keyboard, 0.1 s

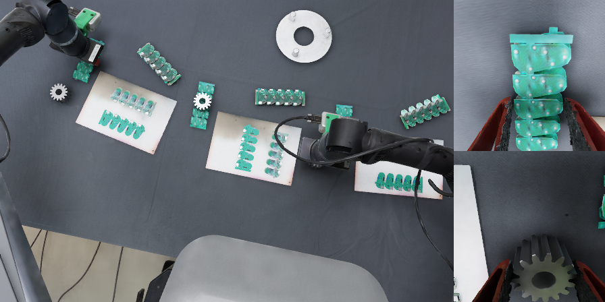R 209 897 117, 1 100 0, 98 -1 -20, 42. L -338 905 363, -1 100 0, 92 1 -38, 39. Camera 919, 0 99 15, 100 0 0

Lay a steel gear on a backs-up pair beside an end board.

R> d5 r7 w7 x12 L> z11
